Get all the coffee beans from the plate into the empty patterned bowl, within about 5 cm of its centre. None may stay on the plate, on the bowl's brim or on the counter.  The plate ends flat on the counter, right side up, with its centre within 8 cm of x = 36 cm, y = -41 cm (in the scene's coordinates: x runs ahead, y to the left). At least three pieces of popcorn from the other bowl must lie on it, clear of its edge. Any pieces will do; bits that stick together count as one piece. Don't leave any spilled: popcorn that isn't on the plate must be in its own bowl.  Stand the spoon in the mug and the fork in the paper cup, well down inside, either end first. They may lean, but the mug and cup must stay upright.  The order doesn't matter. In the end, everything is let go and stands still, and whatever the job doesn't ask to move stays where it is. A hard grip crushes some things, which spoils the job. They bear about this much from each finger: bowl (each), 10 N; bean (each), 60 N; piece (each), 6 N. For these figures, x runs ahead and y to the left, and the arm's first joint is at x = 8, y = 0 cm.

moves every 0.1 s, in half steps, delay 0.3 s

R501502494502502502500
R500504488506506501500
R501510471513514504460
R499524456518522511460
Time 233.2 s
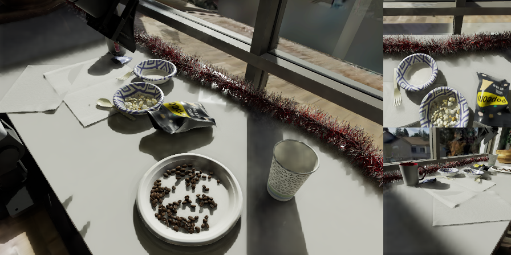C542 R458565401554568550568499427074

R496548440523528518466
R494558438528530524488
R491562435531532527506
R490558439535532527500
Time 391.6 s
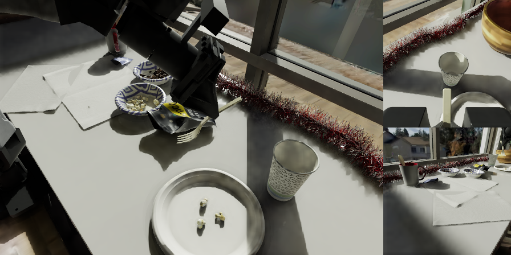C542 R511568339581558495497497400009

R507484491505500493491
R503484495505500493491
R504486497503498495491
R502486498503498495491
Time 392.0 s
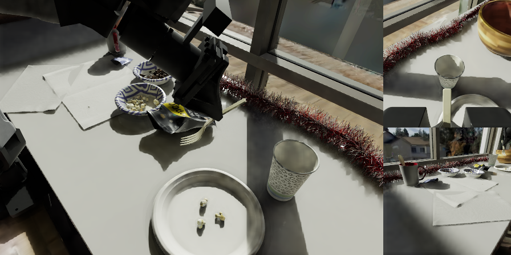C542 R512567337582557494495497400009

R504486497503498495491
R502486498
R502488500
R500490500
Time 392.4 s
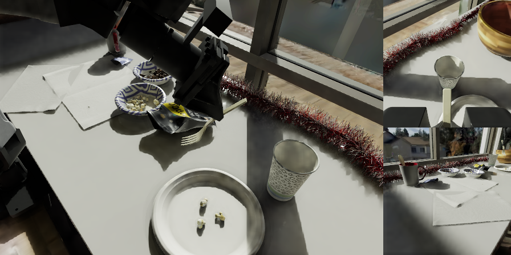C542 R513567337582557495495498400009

R500494500
R498494498
R498496498
R498496498
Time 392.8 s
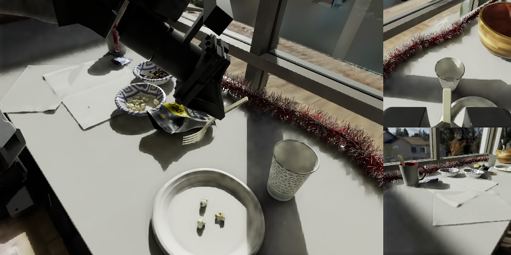C542 R513566336583556496495499400009

R498496500
R498496500
R498496500
R498496500
R498496500
R498496500
R498496500
R506494499499500494491
R514490498498500490491
R532486495498500478491
R543490493497502472491
R551502490497502470491
R553518489498502474491
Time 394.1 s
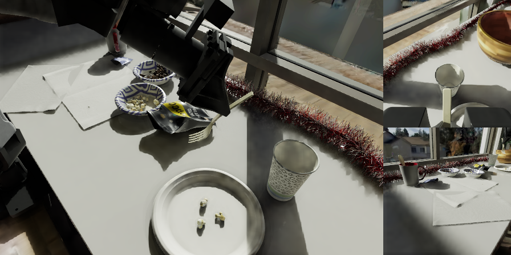C542 R516562336587549496495500400009

R563526488497502472491
R571542486498502474491
R581576487499502482491
R585596488500502486491
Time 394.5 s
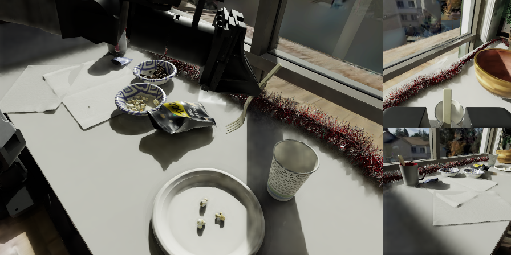C542 R527550335598520495495500400009

R563600492500502498491
R562604492500502500491
R567594491499502494491
R563612492499502504491
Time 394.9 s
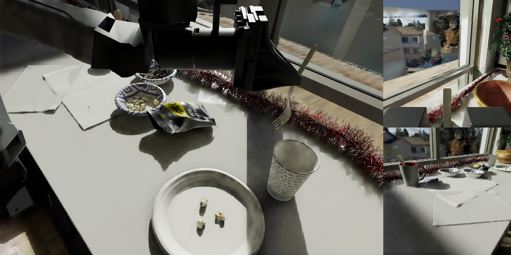C542 R540546334600494494494500400009

R556634493501502518491
R541628493500500526491
R529606493500500524491
R519578495501502520491
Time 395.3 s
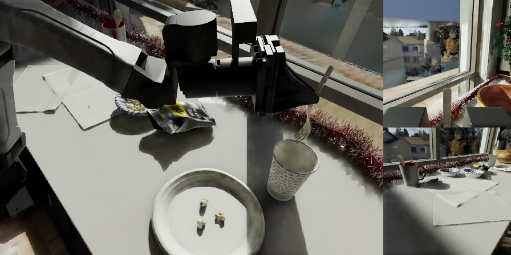C542 R549556333599488494494500400009

R517576495501502520491
R515578495501502520491
R515582495501500520491
R513580496501500520491
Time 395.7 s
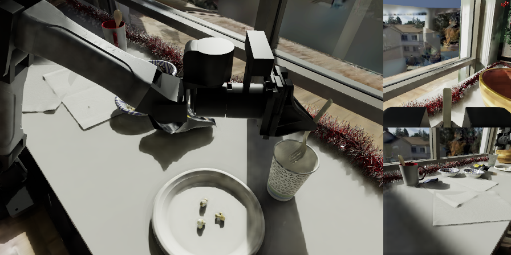C542 R553567333600497494494500400009

R512576496501500518491
R512566496501502516491
R512564496501502516491
R512564496501502516491
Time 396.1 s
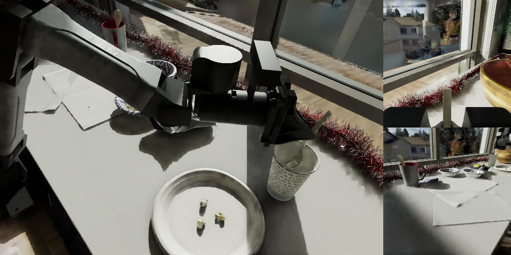C542 R554573333600503494494500400009

R510562496500500514491
R508562497500500514491
R508562497500500514491
R508558497500502514491
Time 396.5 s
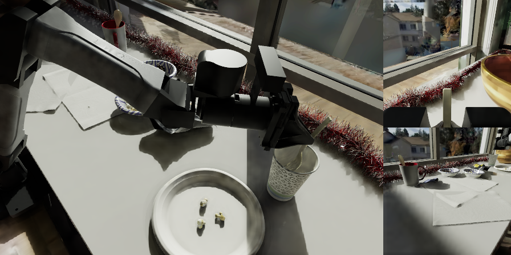C542 R554576333600507494494500400009

R508554497500502512491
R508550497500502510491
R506548497500500510491
R506548497500500510491
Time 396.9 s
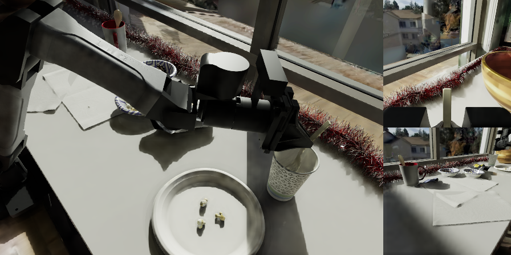C542 R555578333599509494494500400009

R506548497500500510491
R504544497500500510491
R502528498499500506491
R502508498
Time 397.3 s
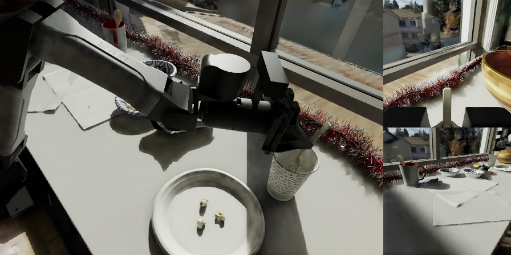C542 R555579333599510494494500400009

R500496498
R500496498
R500496498
R500496498
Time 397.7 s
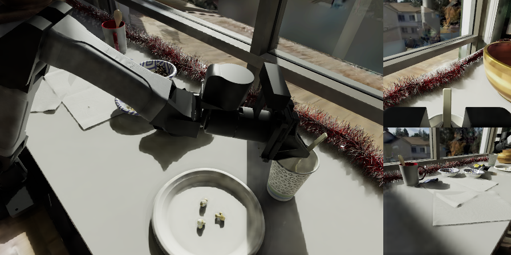C542 R555585333599514494494500400009

hold
hold
R500496500
hold
hold
hold
R500498500500500500527
R500498500500500500527
R500498502500500500524
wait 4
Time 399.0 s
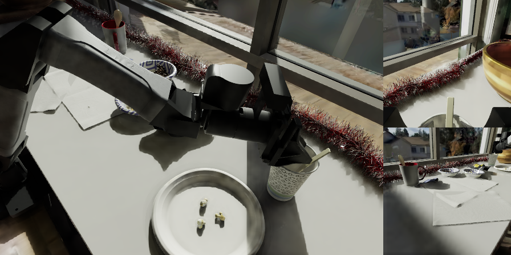C542 R555584332599514494494500400036

R500496502
R500494502
R496476503
R492458501501500504500
R490446502502500514500
R490424502501500518500
